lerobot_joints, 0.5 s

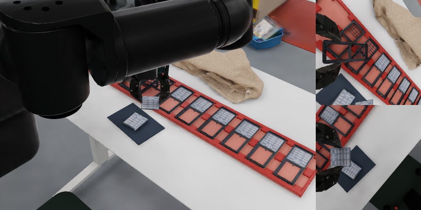R joints -92 -19 109 -86 34 -56 52, 380 -29 85, 0 0 -100, -63 78 1, 47. L joints -52 50 -62 -110 76 64 16, 448 123 62, 33 -33 -89, -72 -70 -1, 54. Camera -182 -559 763, 55 49 -67, 67 -75 0
{"right_j1.pos": -92.1, "right_j2.pos": -19.4, "right_j3.pos": 109.2, "right_j4.pos": -85.6, "right_j5.pos": 34.4, "right_j6.pos": -55.6, "right_j7.pos": 51.5, "right_grip.pos": 49, "left_j1.pos": -52.2, "left_j2.pos": 50.1, "left_j3.pos": -62.2, "left_j4.pos": -110.3, "left_j5.pos": 76.5, "left_j6.pos": 64.3, "left_j7.pos": 16.3, "left_grip.pos": 56}

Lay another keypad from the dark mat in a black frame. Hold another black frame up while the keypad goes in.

{"right_j1.pos": -92.8, "right_j2.pos": -17.3, "right_j3.pos": 106.7, "right_j4.pos": -82.1, "right_j5.pos": 50.8, "right_j6.pos": -67.6, "right_j7.pos": 36.9, "right_grip.pos": 44, "left_j1.pos": -62.7, "left_j2.pos": 47.9, "left_j3.pos": -75.8, "left_j4.pos": -107.1, "left_j5.pos": 52.4, "left_j6.pos": 56.5, "left_j7.pos": -18.5, "left_grip.pos": 43}
